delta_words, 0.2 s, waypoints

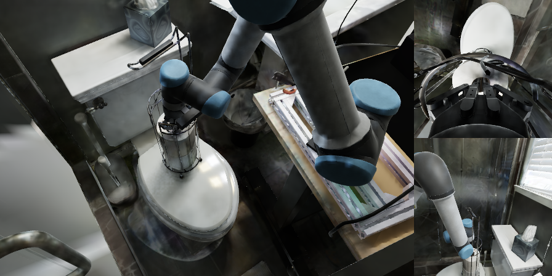R -107 836 600, -8 99 12, -70 3 -72, 6. Camera 1162, 0 84 55, 100 0 0

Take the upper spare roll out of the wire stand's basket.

R right 1 up 15 tipaway 1 tipleft 1 open 40
